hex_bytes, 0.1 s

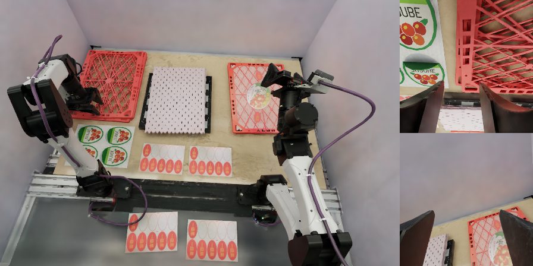R 273 501 475, 16 -27 95, 94 34 -6, 89. L -412 781 515, 0 100 0, 0 0 100, 49. Camera 867, 2 89 46, 100 -2 0

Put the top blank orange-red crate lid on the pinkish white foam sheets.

80080080080080080000281D8348BC7DC80E7FD752
